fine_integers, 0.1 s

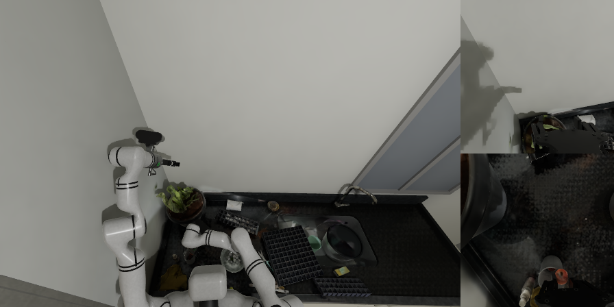R 282 149 119, 6 14 -99, -59 -79 -15, 22. L 523 225 592, 61 -7 -79, -16 -99 -3, 62. Camera -53 -57 1255, 70 1 -72, 2 -100 1
28154,14856,11871,-28365,9387,-222,2246,52266,22516,59241,29380,-2447,10183,6200

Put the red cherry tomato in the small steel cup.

27904,17131,11094,-28055,9853,-83,2168,52266,22516,59241,29380,-2447,10183,6200
